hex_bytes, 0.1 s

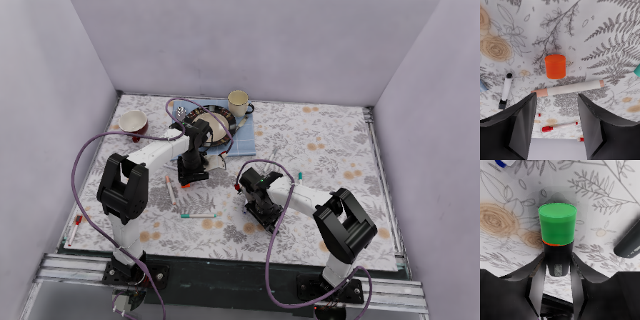R 112 928 316, -1 100 1, 75 0 67, 25. L -182 879 470, -1 100 -2, 15 -1 -99, 46. Camera 943, 1 85 53, 100 -1 0

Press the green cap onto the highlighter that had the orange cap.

8008008008017FB7F6FFF8008008008008008007BA
